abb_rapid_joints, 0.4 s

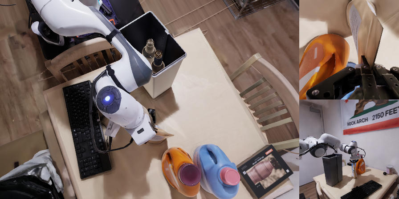R joints -23 47 32 -73 -9 129 -49, 804 35 194, 24 26 -94, -75 66 -1, 4. Camera 897 -20 1023, -25 11 -96, 42 91 -1
MoveAbsJ [-23.4,46.6,32.2,-73.1,-8.7,128.6,-48.5], vmax, fine, tool0;
g_MoveTo 3.8;

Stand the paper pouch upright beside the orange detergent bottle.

MoveAbsJ [-23.1,46.6,32.0,-73.3,-8.8,127.8,-48.0], vmax, fine, tool0;
g_MoveTo 36.9;
